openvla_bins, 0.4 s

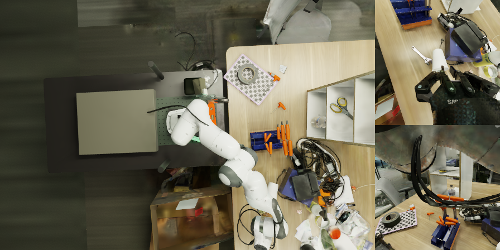R 512 486 1829, 38 -45 81, 90 37 -22, 21. Camera 1996, -4 1 -100

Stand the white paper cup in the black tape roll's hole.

128 133 136 131 130 132 65
